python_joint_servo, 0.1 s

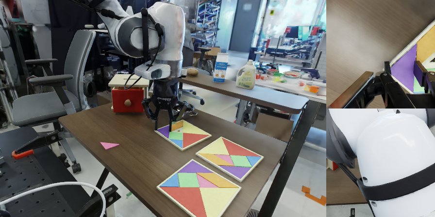R joints 33 50 -32 -104 40 142 118, 626 18 17, 0 0 -100, 62 -78 0, 41. Camera 249 -348 318, 65 64 -41, 71 -70 4
arm.servo_j([0.573, 0.877, -0.562, -1.821, 0.706, 2.487, 2.060])
arm.gripper.move(0.041)

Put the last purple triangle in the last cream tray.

arm.gripper.move(0.007)
